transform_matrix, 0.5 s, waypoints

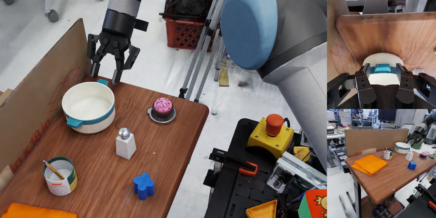R 761 -207 67, 1 66 -75, -100 0 -1, 48. Camera 330 418 764, 27 -61 -74, -92 -40 0
matrix: 0.006 -1.000 0.013 0.761 -0.749 0.004 0.663 -0.207 -0.663 -0.014 -0.749 0.067; gripper: 0.048

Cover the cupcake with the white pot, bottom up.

matrix: 0.008 -1.000 0.005 0.761 -0.744 -0.003 0.668 -0.203 -0.668 -0.009 -0.744 0.061; gripper: 0.008
